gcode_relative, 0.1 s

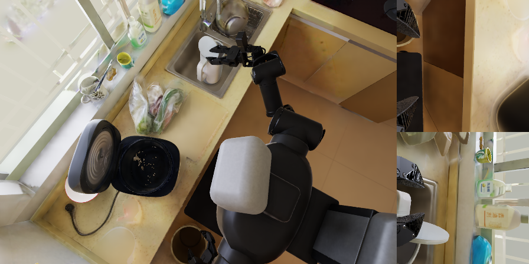R 450 -521 184, 91 10 -40, 11 -99 0, 42. L 69 284 19, 60 -14 -79, -7 -99 13, 92. Camera 176 61 1050, 13 -22 -97, -86 -50 0

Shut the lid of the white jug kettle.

T1 G91 G1 X3.1 Y-5.3 Z-0.2 A0.0 B-0.2 C0.2 S37.0
